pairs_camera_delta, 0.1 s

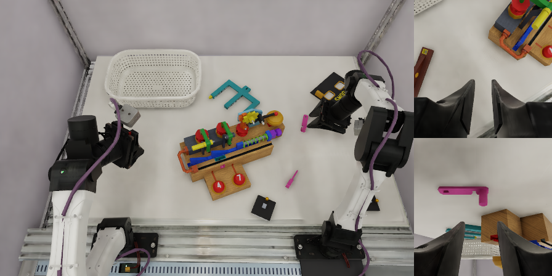R 369 -59 1063, -24 41 88, -31 82 -47, 44. L -189 26 825, 47 -30 83, 84 43 -32, 23. Camera 958, -1 -50 -86

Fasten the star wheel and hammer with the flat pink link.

R: position x=-1 y=+1 z=-3 rotation rx=-0.7 ry=-0.3 rz=+0.0 grip=+1 | L: position x=+1 y=+1 z=-2 rotation rx=+0.3 ry=+0.0 rz=+0.0 grip=+1
